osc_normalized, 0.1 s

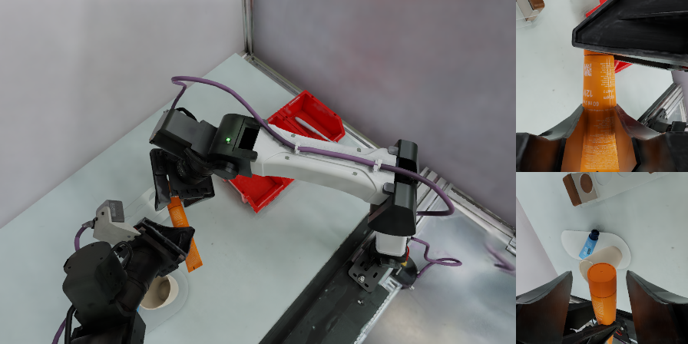R 407 -18 217, 44 45 -78, -32 -73 -60, 58. L 344 13 211, 47 -68 -56, -33 -72 61, 28. Camera 153 -18 764, 29 -28 -91, -72 -70 -1

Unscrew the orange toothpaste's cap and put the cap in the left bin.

[-0.003, -0.002, 0.002, 0.003, -0.003, -0.003, -0.34, 0.000, 0.000, 0.000, 0.000, 0.000, 0.000, 1.00]
